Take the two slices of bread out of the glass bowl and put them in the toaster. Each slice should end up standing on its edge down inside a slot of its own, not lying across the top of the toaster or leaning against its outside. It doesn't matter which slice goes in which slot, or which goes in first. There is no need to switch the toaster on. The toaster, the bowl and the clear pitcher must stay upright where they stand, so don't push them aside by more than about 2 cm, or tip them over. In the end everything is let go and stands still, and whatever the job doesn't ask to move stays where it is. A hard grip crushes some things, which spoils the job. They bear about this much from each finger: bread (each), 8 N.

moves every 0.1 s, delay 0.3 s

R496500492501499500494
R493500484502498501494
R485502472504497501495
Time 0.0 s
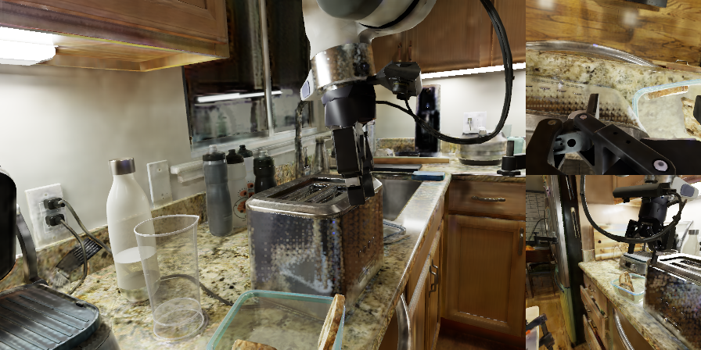C511 R534535365508598481458487410088e611433299

R480502463506497502500
R479501461507497502500
R477502462508497502500
R476503465509497503500
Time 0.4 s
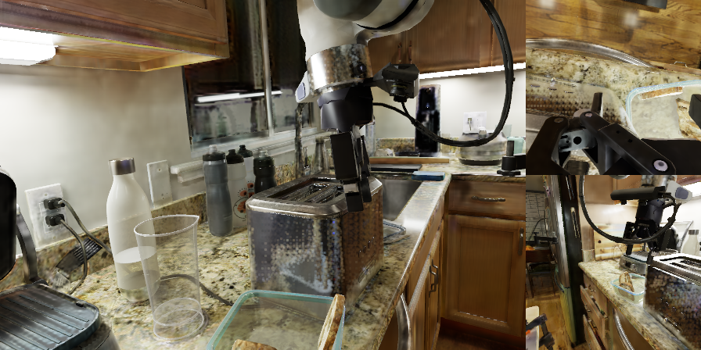C511 R531536361509598482460487409081e611433298

R475505467509497503500
R472507469509497502500
R469509472508497502500
R467510475508497502500
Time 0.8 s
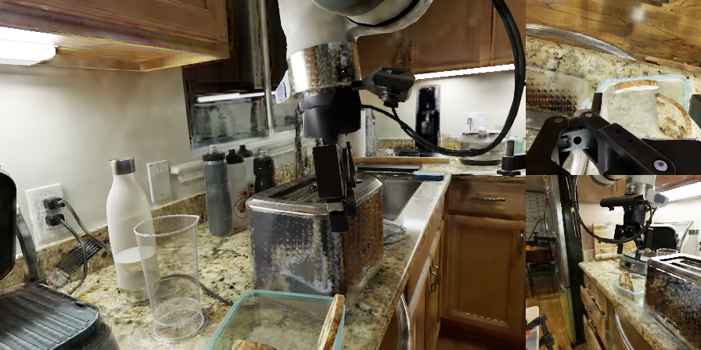C511 R523538350508599488464492407081e612433295

R464514479508497502500
R461518483508497502500
R460520485507497501500
R461520491507497501500
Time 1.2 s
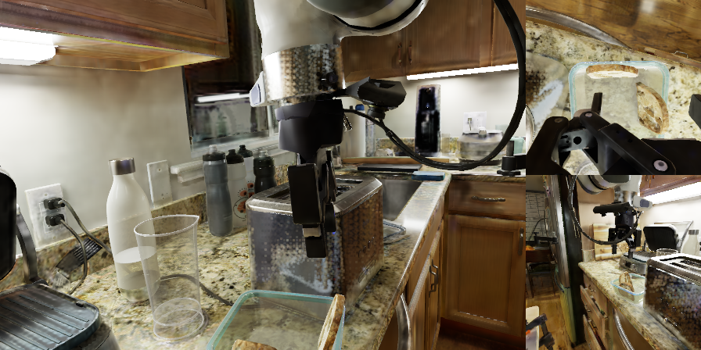C511 R514540340506600495468497405081e610433294

R464518497506498501500
R467515502506498501500
R472512504505498501500
R475510504505499501500
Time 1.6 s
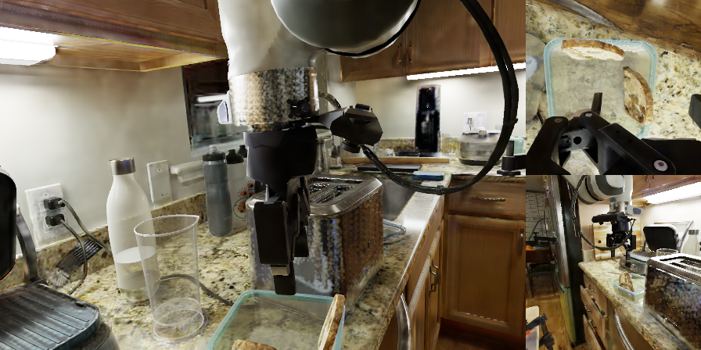C511 R504546335505600502473503404081e604433295

R480506504504500501500
R483504504503500501500
R485503505503500501500
R485504506503499501500
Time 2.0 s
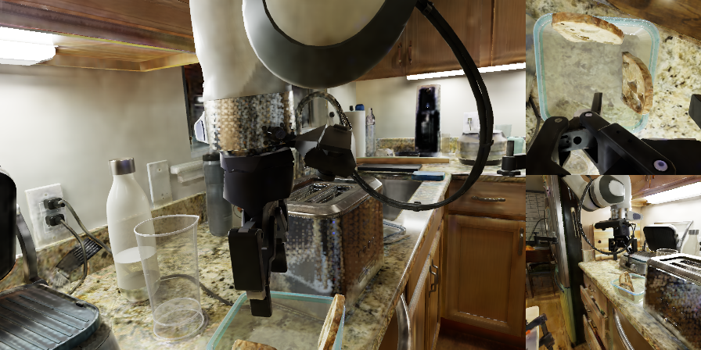C511 R498551335504600506475507403081e599435296

R485505506503499501500
R485505505503499501500
R487504504503500501500
R489502503
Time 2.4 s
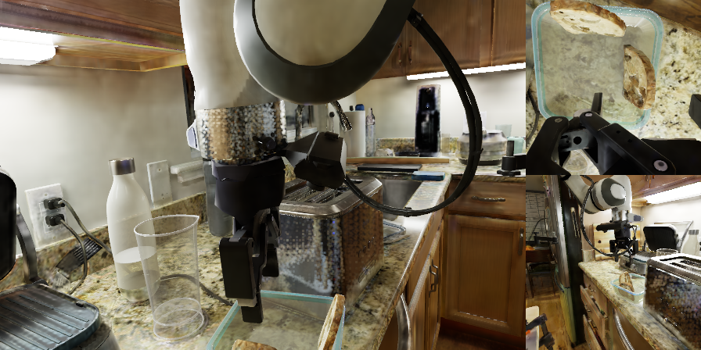C511 R496553336503600507476508403081e596435297

R491499503
R492498502
R492497502
R493498501
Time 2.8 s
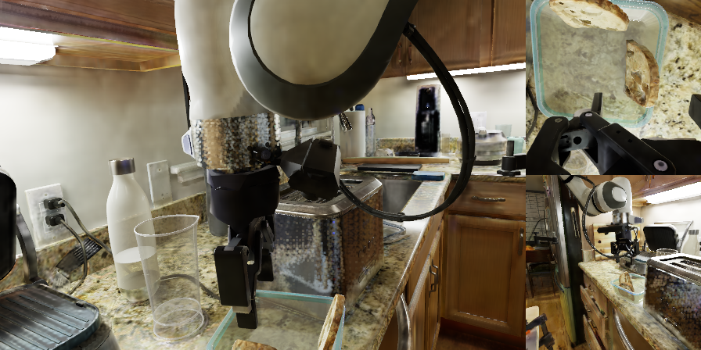C511 R494554336503600508477509403081e594436298

R495500501
R498501501
hold
hold
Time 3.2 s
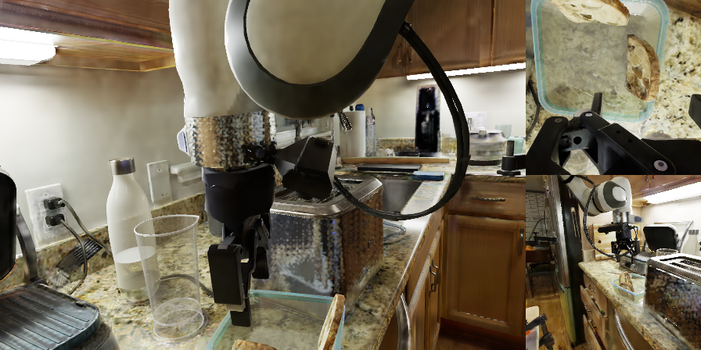C511 R493554336502599510476510403081e594436298

hold
hold
hold
R503509502500499500500
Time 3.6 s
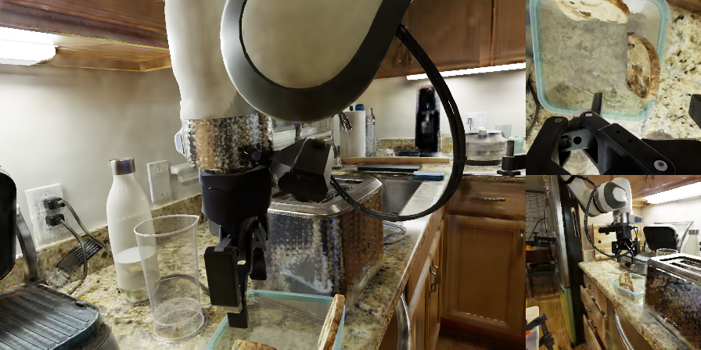C511 R492554337503599510476510403081e593437298

R505519503500498500500
R506527504
R508533504500497499500
R508532504
R507528503
R506518502
R506510502
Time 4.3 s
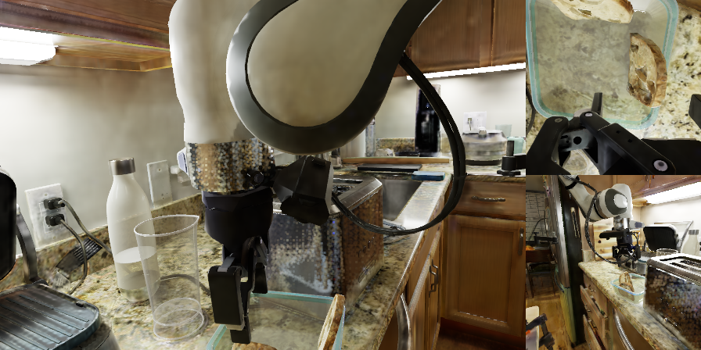C511 R492560338503599511477511403081e590438300

R506505501
R506502501
R506502501
R506502501
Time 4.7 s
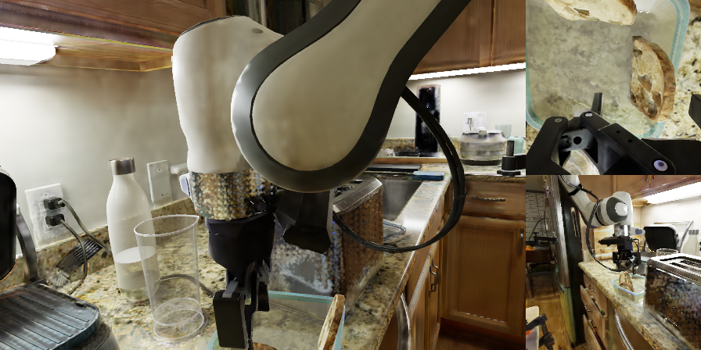C511 R493566338503599511478511403081e587439301

R506502501500499501460
R506502501500499501460
R507502501500499500460
R507501500499499500460
R505500500499499500460
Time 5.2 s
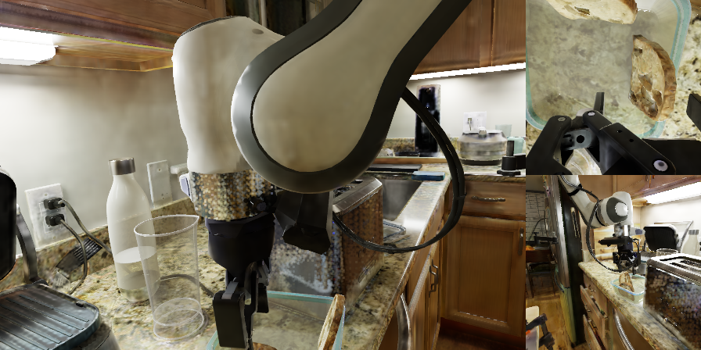C511 R492566338503599511478511403073e587439301

R503498500500499500460
R502497499500499500469
R502497499500500500479
R501497499500500500488
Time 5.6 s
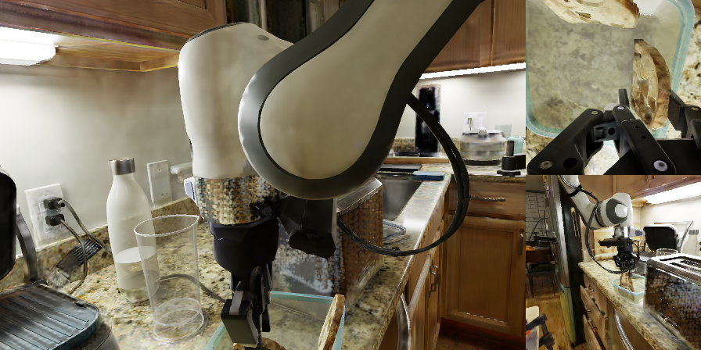C511 R494568339503599511478511403034e587439301

R501498499
hold
hold
hold
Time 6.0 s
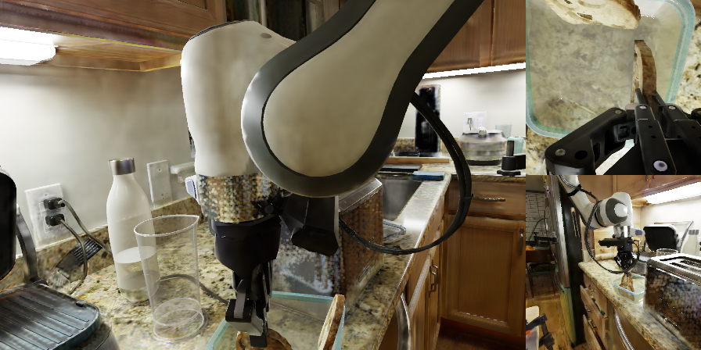C511 R494567339503599511479511403007e588439301

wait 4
R500491499
R500482498
R500465497
R499450497
R498449497
R497454496
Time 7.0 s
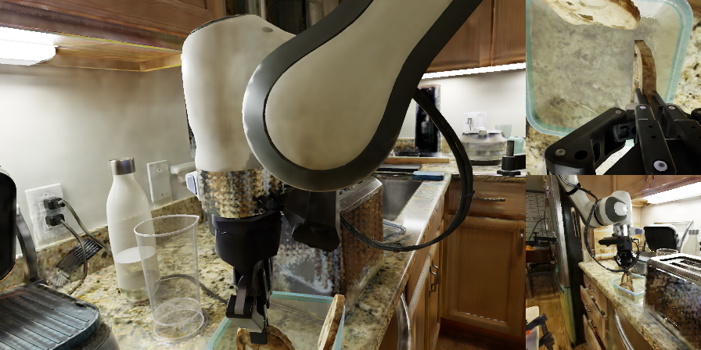C511 R494565339503599511479511403007e589438300

R498471496
R498486496
R497496497
R496500497
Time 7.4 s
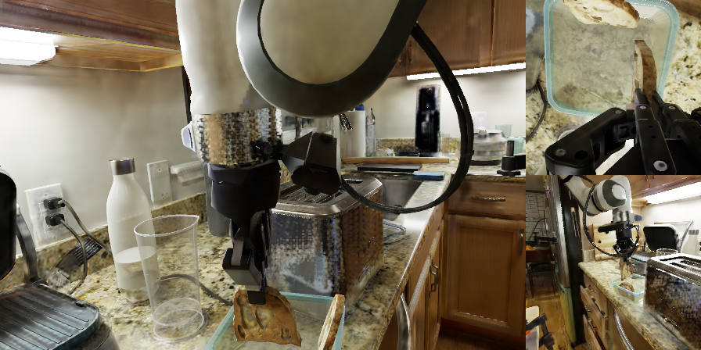C511 R495551338502599512479512403007e596436297

R496501498
R495500498
R495500499
R495501500
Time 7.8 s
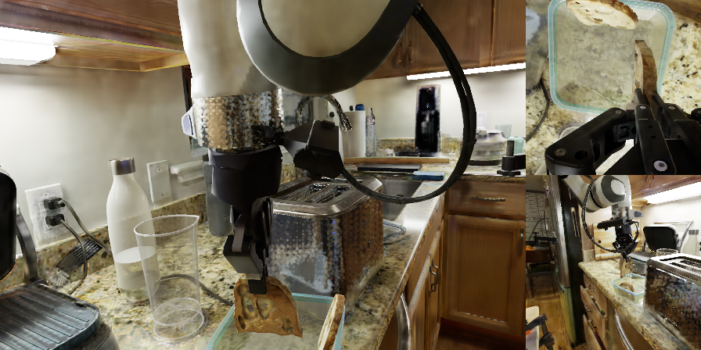C511 R495549338502599512479512403007e597435297

R496502500
R498502500
hold
hold
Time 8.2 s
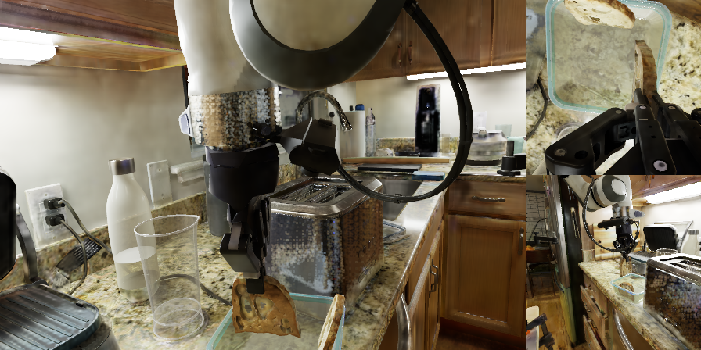C511 R494549338503599511479511403007e597435297

hold
hold
hold
hold
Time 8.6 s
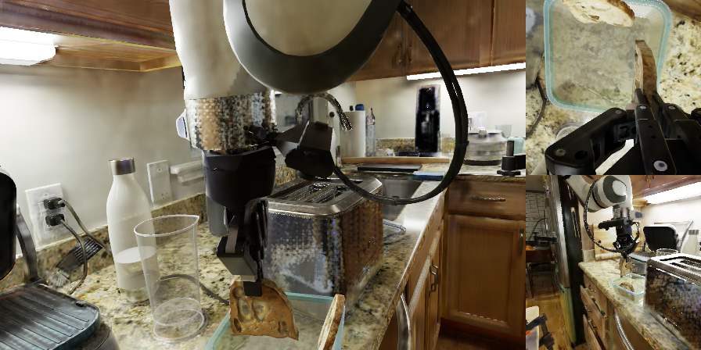C511 R494549337503599510479511403007e596435297

R502490503499497500500
R503481505499494500500
R504462511499487500500
R506447515499483500500
R509439520498479501500
R511437524498478501500
R514443529498477500500
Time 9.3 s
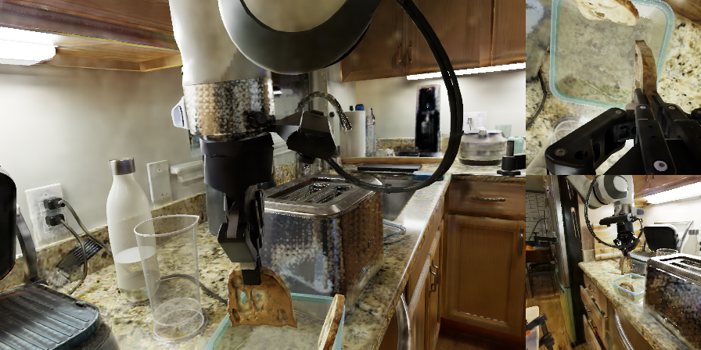C511 R493544339503599510487510401007e597435297

R514450533498476500500
R514459538498476500500
R514465541498476500500
R515472544498477499500
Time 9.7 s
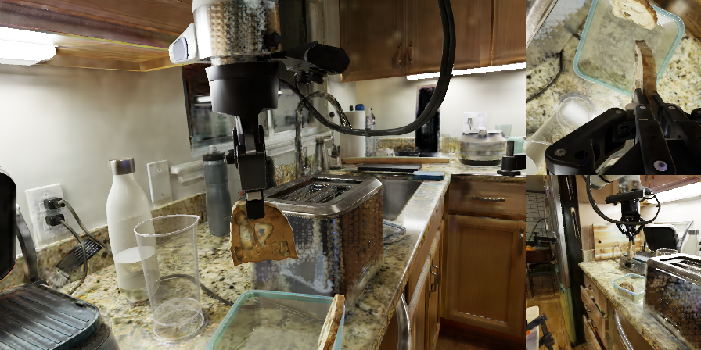C511 R496526345501600508509508401007e603434296

R515477546498478499500
R511485537499483500500
R510491539499484500500
R509495541499483499500
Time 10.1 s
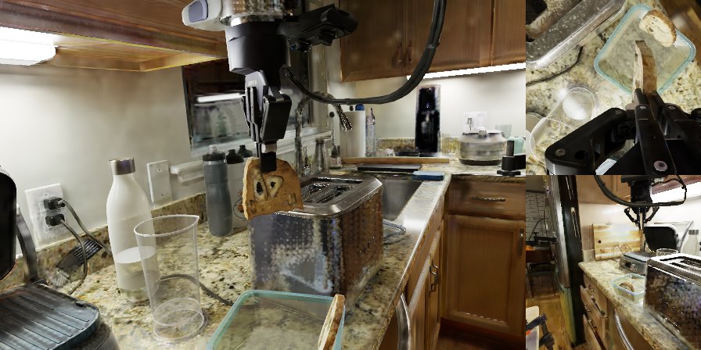C511 R500516357500600506533505406007e606433297

R508498539499485499500
R509500544499485499500
R510502547499485499500
R510503547499485499500
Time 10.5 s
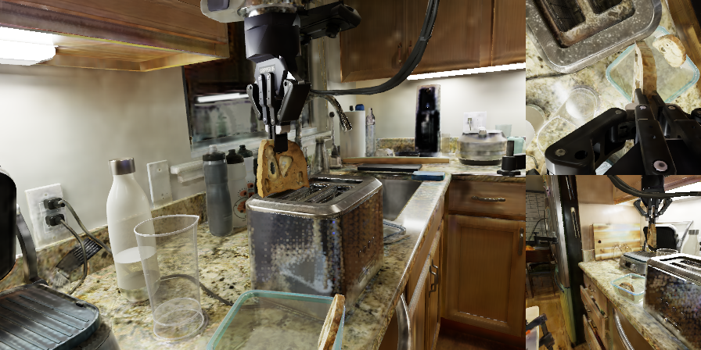C511 R505512367499600504549504413007e605434299

R511504549498485500500
R511505551498484500500
R510505550499485500500
R510505548499486499500
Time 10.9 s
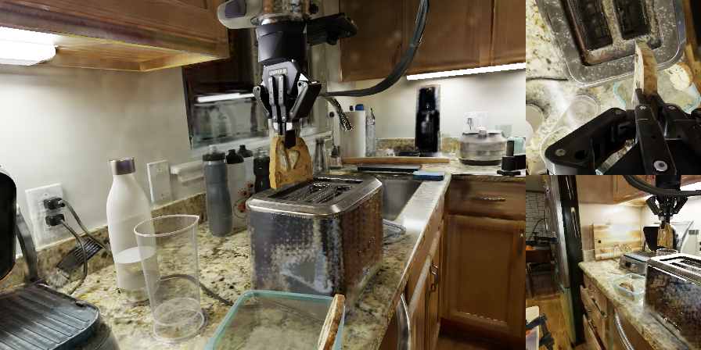C511 R509512379500600503562503422007e602435302

R508504543499487499500
R506504537499489499500
R504503532499491500500
R503502527500493500500
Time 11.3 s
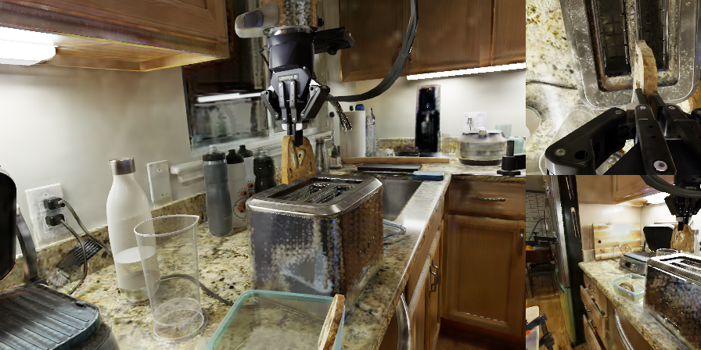C511 R513513392500600501574501433007e599436306

R502502522500495500500
R502501519500496500500
R502501517500497500500
R503501517500497500500
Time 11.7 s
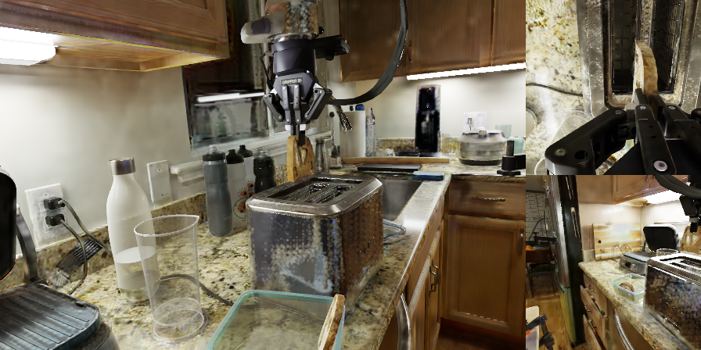C511 R515514399500600501580500440007e596438310

R504502517
R504502518500498500500
R504502516500498501500
R502502514
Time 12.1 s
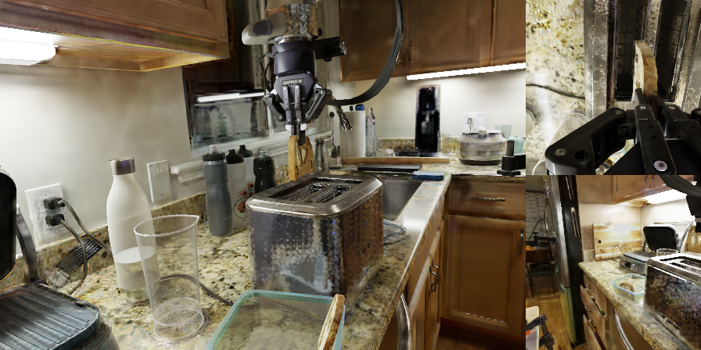C511 R515514402501600500583500444007e594439312

R501502511
R501501509
R501501508
R501501508
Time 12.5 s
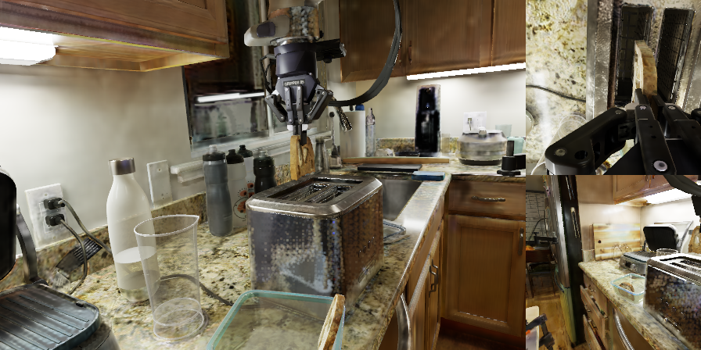C511 R516514404501600500584500446007e594439313

R501501507
R500501505
R499501503
R498500501
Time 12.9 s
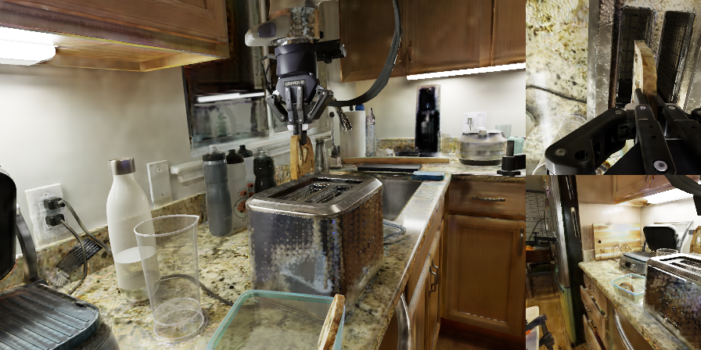C511 R516514405500600500584500446007e593440313

hold
hold
hold
hold
